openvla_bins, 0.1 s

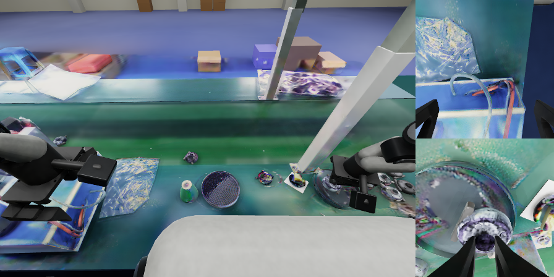R 402 133 503, 6 57 82, -96 -20 22, 17. L -263 114 327, 2 70 72, -2 72 -70, 89. Base. Camera 528, -1 -69 -72

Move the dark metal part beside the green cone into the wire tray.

130 128 130 128 128 127 0 128 128 128 128 128 128 252 128 128 128
